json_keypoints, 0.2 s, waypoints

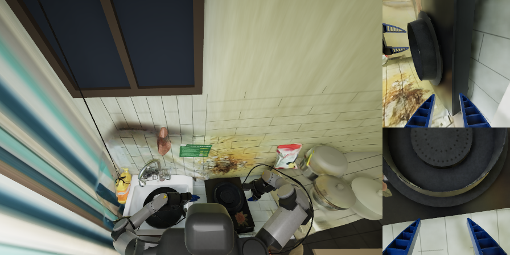R 379 -364 138, 2 34 -94, 100 -5 1, 64. L 360 4 132, 17 -86 -48, -9 47 -88, 34. Camera -63 9 1337, 68 2 -73, 0 -100 -3
{"right": {"points": [375.8, -404.9, 251.1, 336.6, -362.2, 137.9, 420.9, -366.2, 138.6]}, "left": {"points": [339.2, 107.6, 189.6, 357.1, 17.0, 108.3, 362.0, -8.5, 155.9]}}

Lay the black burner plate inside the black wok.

{"right": {"points": [373.7, -403.6, 222.1, 333.5, -359.5, 109.8, 417.4, -364.4, 109.3]}, "left": {"points": [339.0, 107.6, 189.6, 357.1, 17.0, 108.4, 362.0, -8.4, 155.7]}}
